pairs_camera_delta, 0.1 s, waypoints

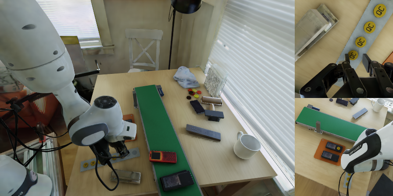R -128 265 687, 2 74 67, -68 -48 55, 33. Camera 679, -2 -74 -68

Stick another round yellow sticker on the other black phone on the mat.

position x=-2 y=+5 z=-4 rotation rx=+0.2 ry=-0.6 rz=-0.8 grip=-1
